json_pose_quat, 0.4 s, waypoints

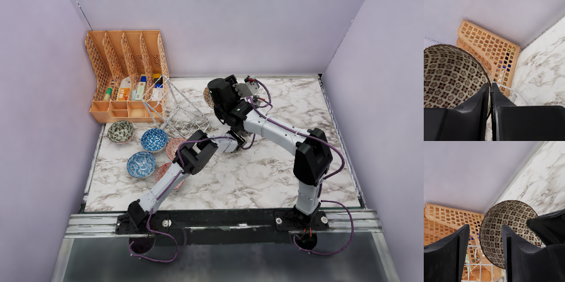R 462 -10 262, 95 -19 -26, -32 -55 -77, 43. L 492 -18 147, 92 35 16, 28 -35 -89, 5. Camera -172 45 941, 50 -1 -87, -2 -100 0
{"right": {"position": [0.462, -0.010, 0.262], "rotation": [0.217, -0.673, 0.422, -0.568], "gripper": 0.043}, "left": {"position": [0.492, -0.018, 0.147], "rotation": [0.517, -0.602, 0.244, -0.558], "gripper": 0.005}}

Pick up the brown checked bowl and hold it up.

{"right": {"position": [0.498, 0.029, 0.235], "rotation": [0.220, -0.679, 0.417, -0.563], "gripper": 0.042}, "left": {"position": [0.491, -0.017, 0.147], "rotation": [0.518, -0.603, 0.243, -0.556], "gripper": 0.000}}
